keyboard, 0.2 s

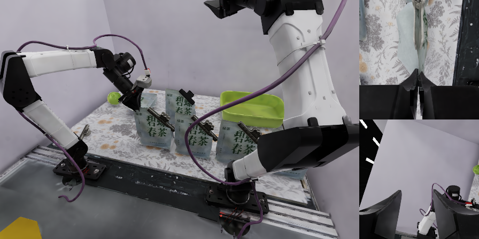R 79 -17 569, -41 -14 90, 20 95 24, 48. L -172 384 618, 61 78 -11, -23 4 -97, 1. Camera 576, 0 57 82, 100 1 0

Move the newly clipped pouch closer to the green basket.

R> x1 L> d1 f4 k1 j1 x1
